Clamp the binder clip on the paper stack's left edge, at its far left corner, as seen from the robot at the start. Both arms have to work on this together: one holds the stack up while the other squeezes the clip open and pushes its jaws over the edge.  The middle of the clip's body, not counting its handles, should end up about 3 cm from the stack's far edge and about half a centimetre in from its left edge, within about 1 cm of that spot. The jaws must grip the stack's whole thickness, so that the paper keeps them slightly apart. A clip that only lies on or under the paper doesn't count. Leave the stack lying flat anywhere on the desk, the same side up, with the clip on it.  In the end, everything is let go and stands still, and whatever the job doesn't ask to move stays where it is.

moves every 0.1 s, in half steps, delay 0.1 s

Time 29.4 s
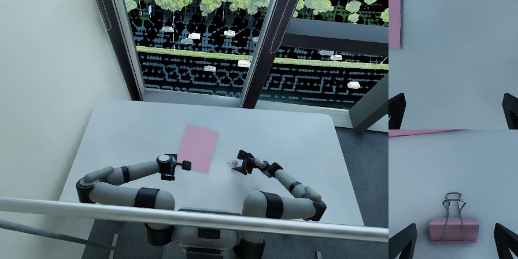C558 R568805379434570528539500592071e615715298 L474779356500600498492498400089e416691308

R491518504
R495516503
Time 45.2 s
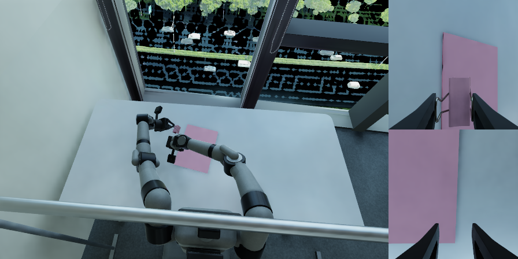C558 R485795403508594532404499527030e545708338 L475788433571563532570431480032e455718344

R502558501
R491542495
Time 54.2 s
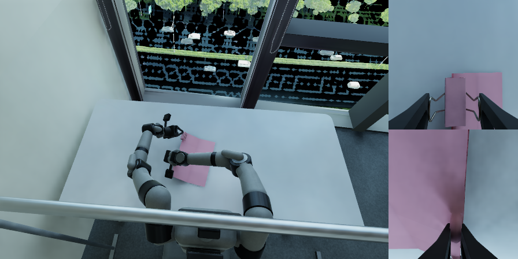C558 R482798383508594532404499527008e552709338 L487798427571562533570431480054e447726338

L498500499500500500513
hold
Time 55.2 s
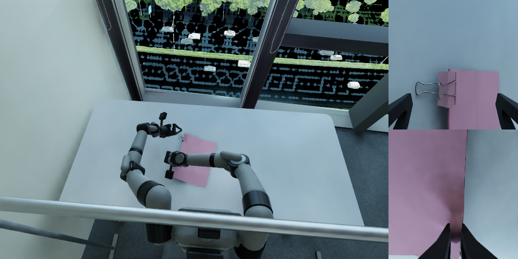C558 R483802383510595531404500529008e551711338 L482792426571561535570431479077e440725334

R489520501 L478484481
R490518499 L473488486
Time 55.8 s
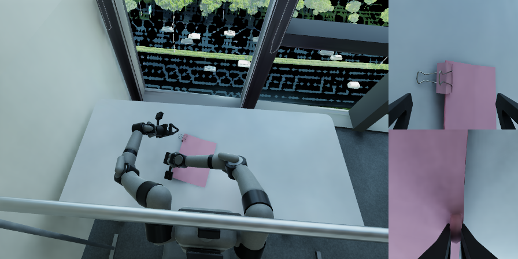C558 R482807383510595531404500529008e548714337 L478788424571561535570431479077e435723332

R492512498 L502504494
R492512498 L500504494
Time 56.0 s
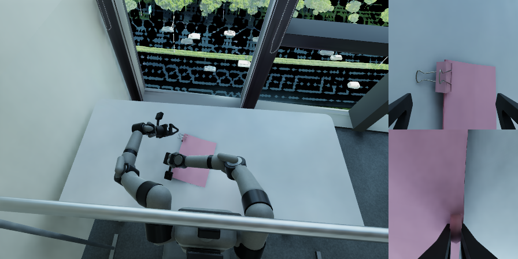C558 R481807383510594531404500529008e548715337 L478788424571561535570431479077e435723332

R492512498 L501504496
R492512500 L501502498
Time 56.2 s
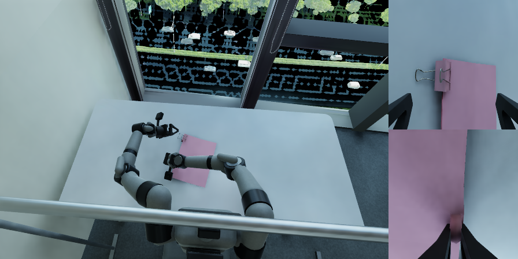C558 R481809383510594531404500529008e547715337 L478789423571562534570431480077e435723332

R492508498
R492504498
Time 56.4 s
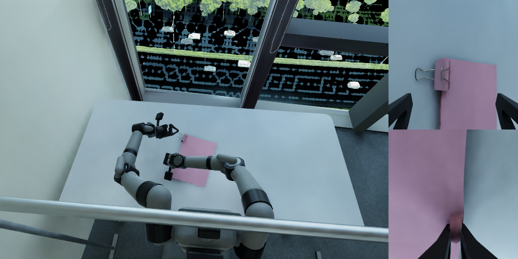C558 R481810383510595531404500529008e547716337 L478789423571562534570431480077e435723332

R494502498
R494500498
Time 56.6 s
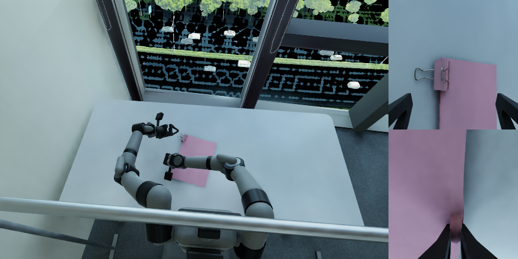C558 R481810383510595531404500529008e547716337 L478789423571562534570431480077e435723332

R494500498
R494500498
R496500499
hold
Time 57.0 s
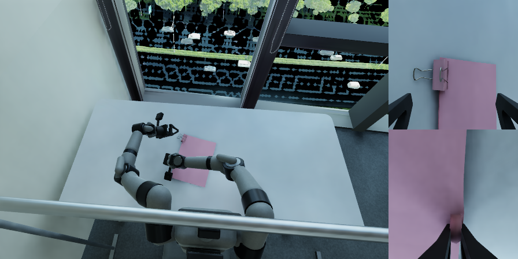C558 R481810383509594532404500528008e547716337 L478789423571562534570431480077e435723332

R498500499500500500519
R498500499500500500519
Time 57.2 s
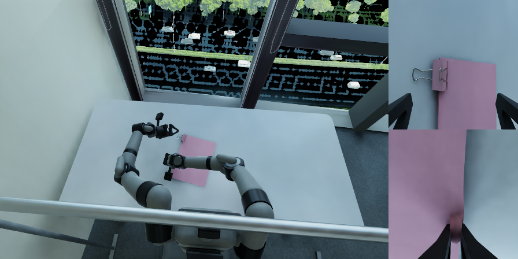C558 R481810383509594532404500528009e547716337 L478789423571562534570431480077e435723332

R498500499500500500516
hold
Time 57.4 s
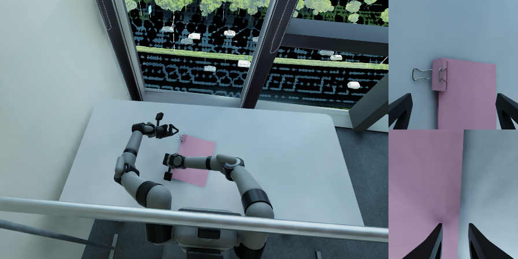C558 R480810383509595532404500528023e547716336 L478789423571562534570431480077e435723332

hold
hold
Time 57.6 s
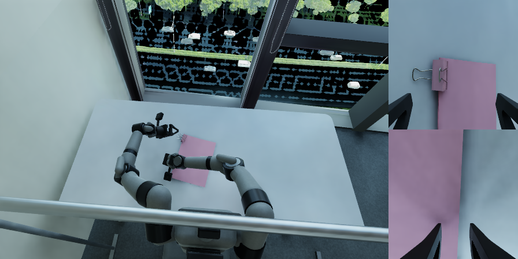C558 R480810383509594532404500528026e547716336 L478789423571562534570431480077e435723332

hold
R513454497500500500518
R525408493500500500518
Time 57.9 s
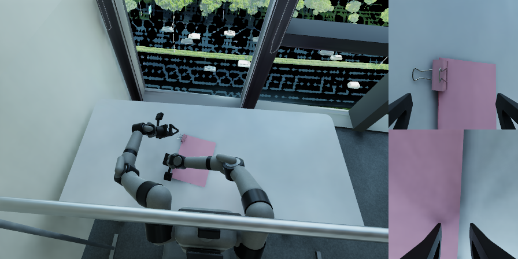C558 R480809383508595531404500527029e548715337 L478789423571562534570431480077e435723332

R534380499502502499527
R543378510504506499519
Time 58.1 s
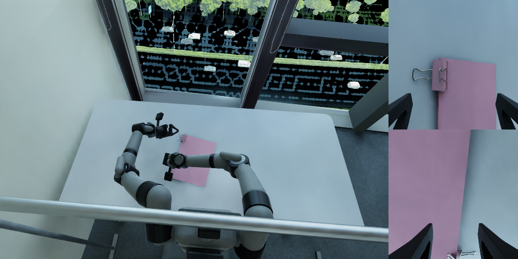C558 R481799380507595531403499525045e552709338 L478789423571562534570431480077e435723332

R533430507501506498511
R518474509
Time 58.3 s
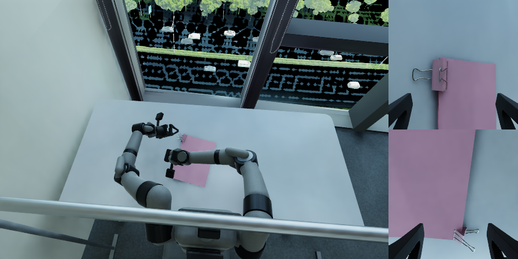C558 R484791380508594532403499526058e556703338 L478789423571562534570431480077e435723332

R510502501
R505502497
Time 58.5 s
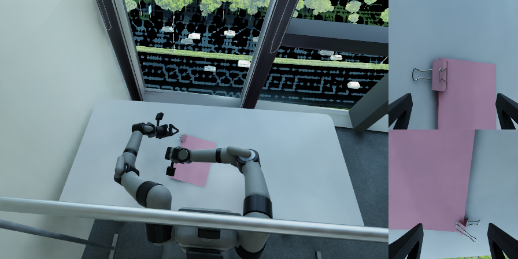C558 R485787382508594533404499527059e557700338 L478789423571562534570431480077e435723332

R505502497
R504500499
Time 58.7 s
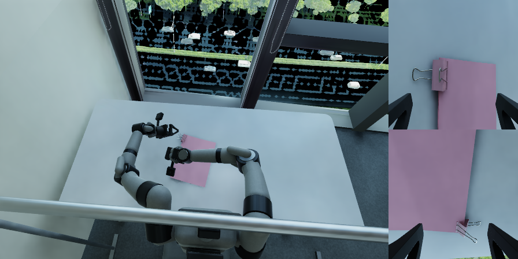C558 R485787382508594532404499527059e557700338 L478789423571562534570431480077e435723332

hold
hold
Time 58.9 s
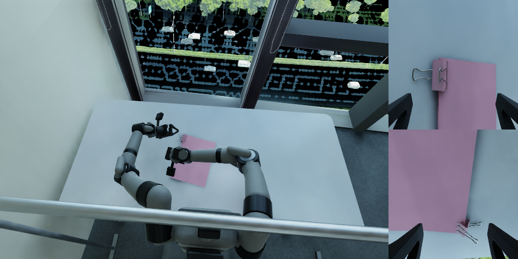C558 R486787381509594532404499527059e558700338 L478789423571562534570431480077e435723332

hold
hold
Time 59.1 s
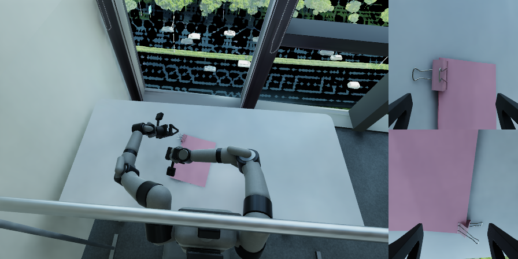C558 R486787382509594532404500527059e558700338 L478789423571562534570431480077e435723332

hold
hold
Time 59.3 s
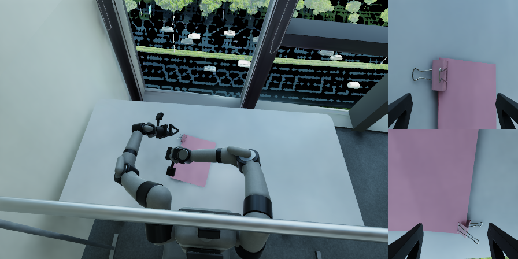C558 R486787381509594532404500528059e558700338 L478789423571562534570431480077e435723332

hold
hold
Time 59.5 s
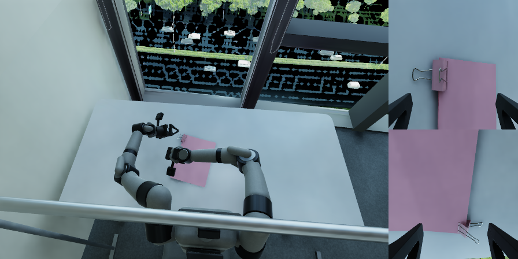C558 R486787382509594532404500528059e558700338 L478789423571562534570431480077e435723332

hold
hold
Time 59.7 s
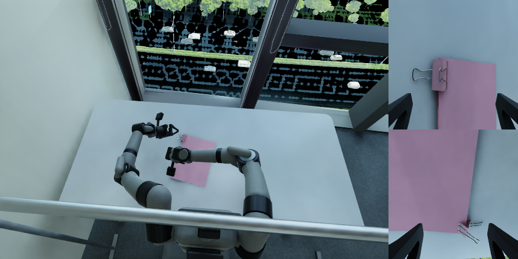C558 R486787382509594532404500528059e558700338 L478789423571562534570431480077e435723332

hold
hold
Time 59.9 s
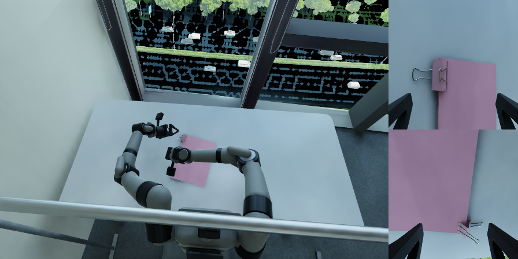C558 R486787382509594532404500528059e558700338 L478789423571562534570431480077e435723332

hold
hold
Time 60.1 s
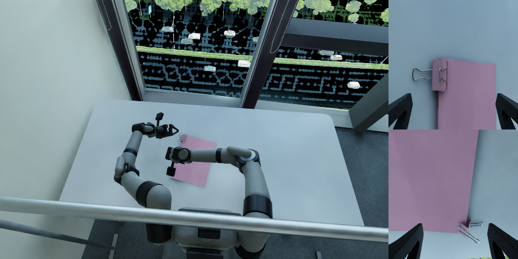C558 R486787382509594532404500528059e558700338 L478789423571562534570431480077e435723332

done
